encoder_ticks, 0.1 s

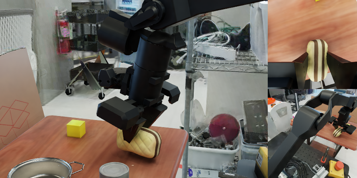R joints -14 143 129 -61 0 1, 527 -130 43, 24 -6 -97, -26 -97 -1, 31. Camera 311 479 335, 32 -90 -30, -94 -33 0
1889,3678,3516,1348,2047,2060,31

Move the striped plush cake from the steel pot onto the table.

1890,3679,3498,1367,2049,2061,27
